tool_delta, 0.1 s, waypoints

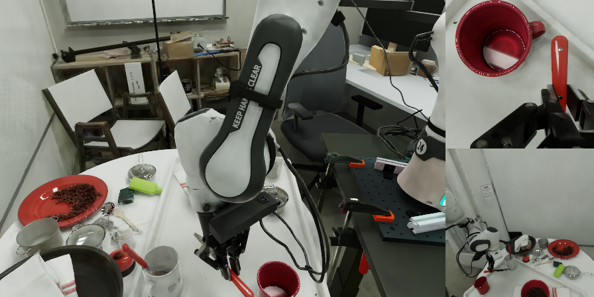R 17 535 374, 21 94 -27, -79 0 -61, 14. Camera 638, 0 52 85, 100 0 0

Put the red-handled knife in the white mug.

R497501501501500498486
